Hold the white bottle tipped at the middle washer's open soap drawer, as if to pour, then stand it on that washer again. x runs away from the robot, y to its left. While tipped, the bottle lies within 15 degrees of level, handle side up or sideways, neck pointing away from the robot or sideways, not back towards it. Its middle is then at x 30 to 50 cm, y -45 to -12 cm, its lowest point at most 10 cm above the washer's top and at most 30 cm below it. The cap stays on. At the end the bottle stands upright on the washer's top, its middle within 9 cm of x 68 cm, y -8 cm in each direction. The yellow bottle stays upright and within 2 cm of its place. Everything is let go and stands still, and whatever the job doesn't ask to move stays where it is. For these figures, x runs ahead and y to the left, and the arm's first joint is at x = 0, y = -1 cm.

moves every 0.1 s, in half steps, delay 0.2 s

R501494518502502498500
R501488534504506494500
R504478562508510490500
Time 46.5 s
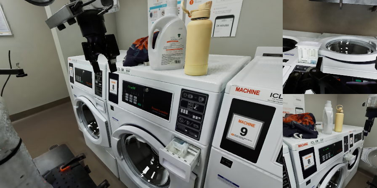C523 R469529361513599493424515563087e370470287

R505468586512514488500
R503464598514516488500
R505462604514516488500
R509462606516518485500
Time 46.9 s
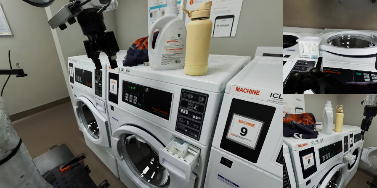C523 R469526369520598496428517568087e371469289

R511462606516518485500
R513460606516520485500
R515460606516520485500
R517460603518520485500
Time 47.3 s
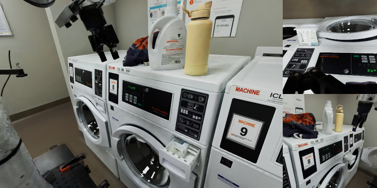C523 R471521383528596500436519574087e373466293

R523460601517522483500
R529460599517524481500
R533462591517524481500
R541462589517526477500
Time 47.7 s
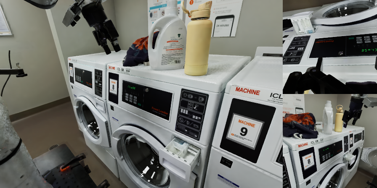C523 R472516398536593505445517582087e375464299

R549460586517526475500
R544466571513524478500
R550464570515526475500
R558462572519528473500
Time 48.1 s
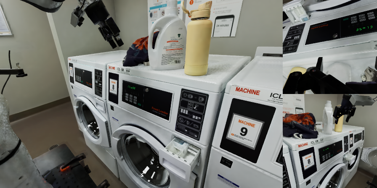C523 R476512410546588509457514589087e377462306

R548470554515522477500
R552472550515522477500
R556472546515524477500
R551474538513520480500
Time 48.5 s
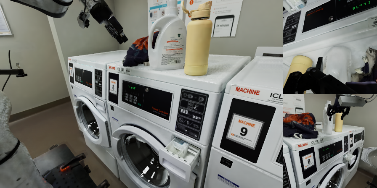C523 R482509418556582510469511594087e378460312

R551476534513520480500
R549480528513518482500
R547480522513516482500
R541482521511514484500
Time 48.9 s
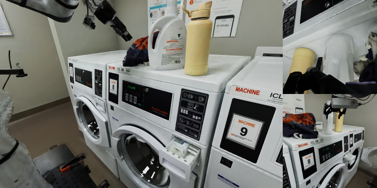C523 R488506423565576509479506598087e380460317

R535484517510512486500
R531484515508510488500
R528484513506510490500
R528484511506508490500
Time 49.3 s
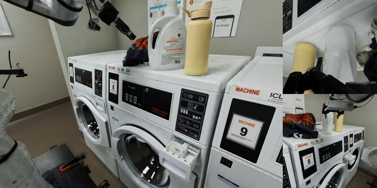C523 R493505425570571508486503599087e380459320

R530486511506508490500
R524488509506506490500
R518488507504504492500
R512490508502502494500
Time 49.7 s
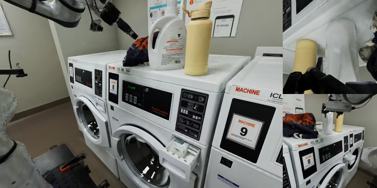C523 R495505425572569507490501599087e381459321

R510488506
R510488506
R510488506
R508492506
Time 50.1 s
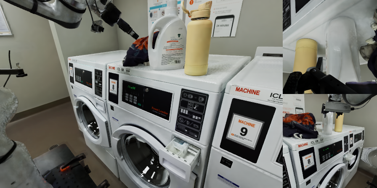C523 R496504425573568507491500600087e381459322

R506496506
R502498504
hold
hold
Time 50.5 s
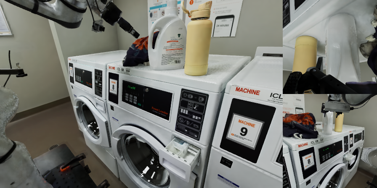C523 R497503426574567507491500600087e381459323

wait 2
R518512505500502500500
R534522513
R557530518500504500483
R567532520502506502483
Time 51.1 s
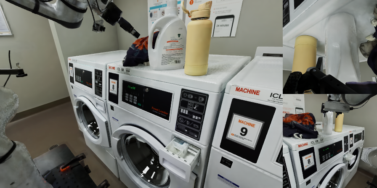C523 R498504426575566506491500600087e383459324

R567528518502506504485
R559522518502504504494
R545516517
R534512513502502500493
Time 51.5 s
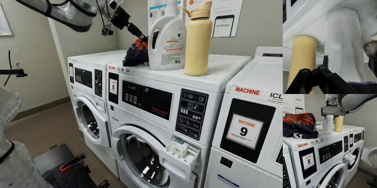C523 R508509428575567504494500600070e390458327

R526508509500500500493
R520506507500500500494
R518506505
R518506505
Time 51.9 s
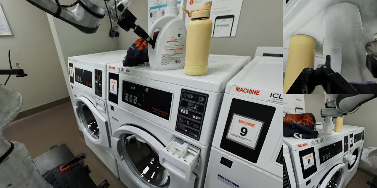C523 R513510429574567504495500600063e395458330

R518506505
R516506503
R510504504
R504502504
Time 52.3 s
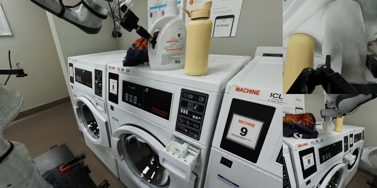C523 R516511429574567504495500600063e398457330

hold
hold
hold
hold
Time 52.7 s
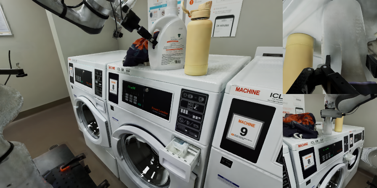C523 R516511430574567504495499600063e399457331

R500502500500500500460
R500500500500500500460
R500500498500500500460
R502500498500500500460
R502502496500500500460
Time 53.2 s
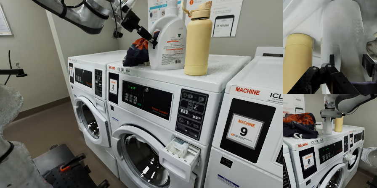C523 R516511430574567504495499600042e399457331

R502502498500500500466
R500502498500500500468
R500502498500500500468
R500502498500500500468
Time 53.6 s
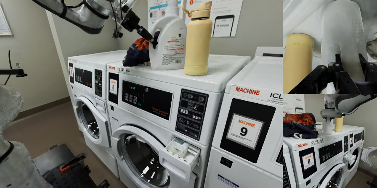C523 R516511430574567504495499600032e398457331

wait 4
R498488496
R494472496
R466444493
R438416488
R411404481
R395400473
R389404466
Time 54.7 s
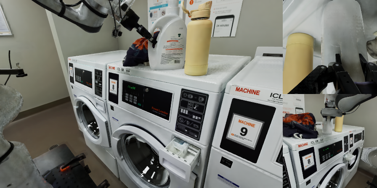C523 R513508429573568504495498600032e395458329

R390420452498500502490
R392436440496500508490
R400446433496498512490
R404454427497496524490
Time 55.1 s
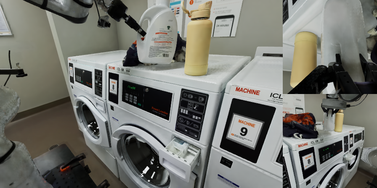C523 R500499426573569504496499600032e385458324

R407460421497496536490
R430466440499496530490
R438470442499494534490
R442474442499492538490
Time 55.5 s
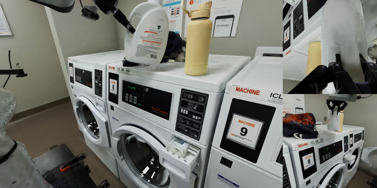C523 R489496415562578501498500600032e379460318

R444480432500492548490
R450480428500492550490
R457484423502490552490
R464490425502490552490
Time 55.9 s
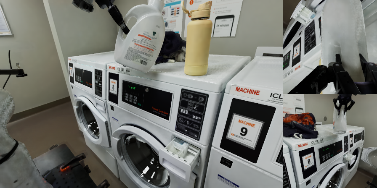C523 R484498404545589499500501600032e378460314

R472496427504490554490
R478502429504490554490
R481494459505490540490
R489500464505490538490
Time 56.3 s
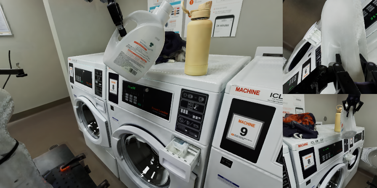C523 R482501388521598498500502600031e381459312

R491504464505490540490
R489498472505490536490
R497504466505490538490
R501508462505490542490
